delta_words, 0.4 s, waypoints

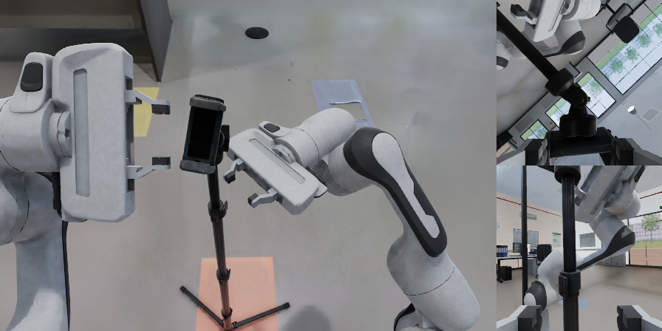R -7 466 330, -76 -2 -65, -65 2 76, 56. L -101 264 262, 100 0 -1, 0 -68 73, 50. Camera 1288, 1 77 63, 100 -1 0

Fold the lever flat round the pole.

R right 10 down 9 away 9 tipaway 1 cw 3 close 1 L left 21 down 3 away 8 tipleft 1 open 1
